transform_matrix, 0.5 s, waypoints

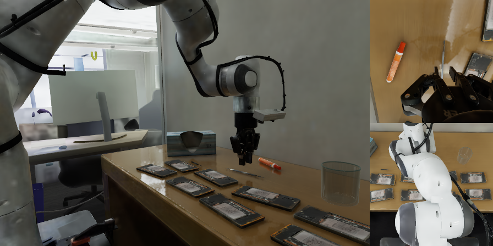R 672 54 45, -3 0 -100, -99 -10 3, 35. Camera 41 -493 272, 57 81 -11, 82 -58 -4
matrix: 0.099 -0.995 -0.026 0.672 -0.995 -0.099 -0.002 0.054 -0.001 0.026 -1.000 0.045; gripper: 0.035

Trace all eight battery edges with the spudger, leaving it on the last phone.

matrix: 0.099 -0.995 -0.007 0.666 -0.995 -0.099 -0.002 0.056 0.002 0.007 -1.000 0.030; gripper: 0.036
